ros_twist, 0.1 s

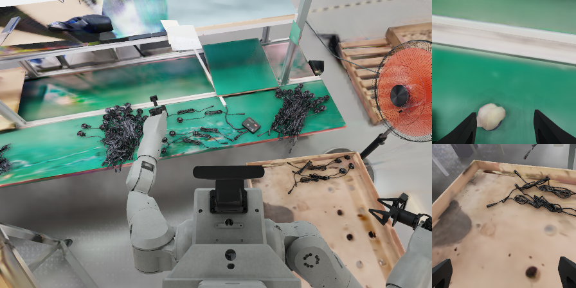R 216 -686 155, 59 65 -49, 59 -76 -29, 89. L 864 411 38, 66 23 -72, 34 -94 1, 49. Camera -94 17 1286, 50 2 -87, 0 -100 -3

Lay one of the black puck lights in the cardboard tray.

right_twist: {linear: {x: 0.000, y: 0.000, z: 0.000}, angular: {x: 0.00, y: 0.00, z: 0.00}}
right_gripper: {position: 0.089}
left_twist: {linear: {x: -0.092, y: -0.087, z: 0.180}, angular: {x: 0.22, y: 0.22, z: -0.58}}
left_gripper: {position: 0.050}
